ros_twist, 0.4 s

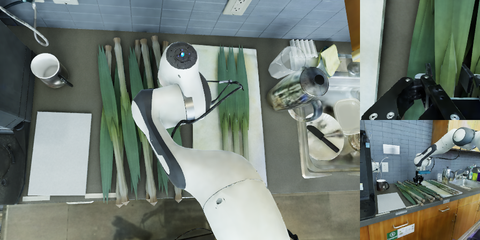R 706 31 162, 1 0 -100, -3 100 0, 42. Camera 489 141 998, 15 -16 -97, -16 -98 14

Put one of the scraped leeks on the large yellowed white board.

twist: {linear: {x: 0.000, y: 0.001, z: 0.000}, angular: {x: 0.01, y: 0.01, z: 0.00}}
gripper: {position: 0.000}
